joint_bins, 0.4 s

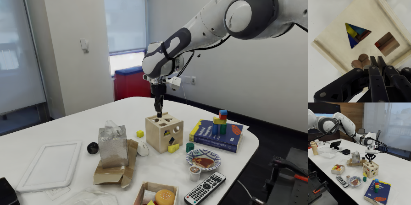R joints -15 62 1 -64 -3 126 -44, 733 -197 170, -3 -2 -100, -49 87 0, 7. Camera 154 534 599, 60 -71 -36, -77 -64 -2

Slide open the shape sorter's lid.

127 134 129 130 128 133 127 22
